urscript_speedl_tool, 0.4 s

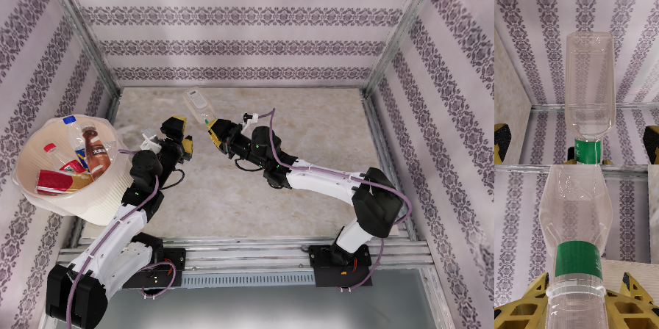R -92 643 481, -84 0 54, 2 100 4, 27. L -167 656 487, 38 -3 92, -1 -100 -3, 92. Camera 950, 2 87 49, 100 -2 0

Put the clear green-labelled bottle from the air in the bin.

speedl(in_tool([0.000, 0.001, -0.001, 0.00, 0.00, 0.00]), a=5) # right
rq_move(248) # right
speedl(in_tool([0.000, 0.000, 0.000, 0.00, 0.00, 0.00]), a=5) # left
rq_move(0) # left
